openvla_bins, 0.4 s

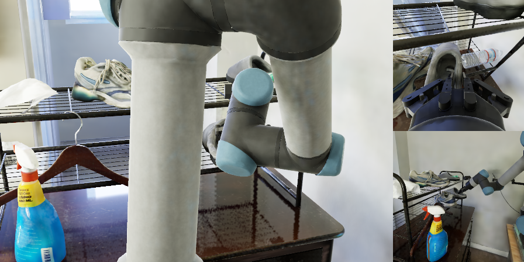R 109 27 1065, 1 38 92, 100 0 -1, 20. Camera 588, 0 -95 -32

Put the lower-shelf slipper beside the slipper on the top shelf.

132 127 115 126 123 126 0
